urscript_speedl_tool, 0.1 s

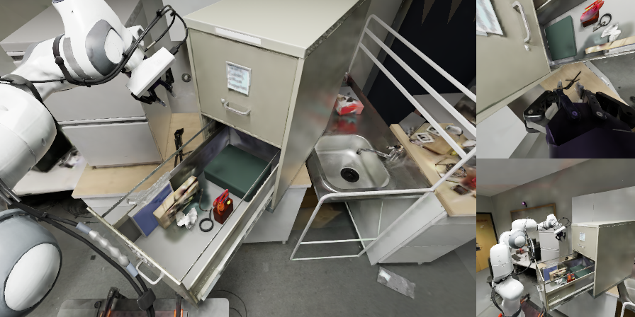R -232 433 644, 26 90 34, -69 42 -59, 40. Camera 1006, 0 75 66, 100 0 0

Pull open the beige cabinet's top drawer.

speedl(in_tool([0.100, -0.041, 0.015, 0.31, -0.01, -0.09]), a=5)
rq_move(138)
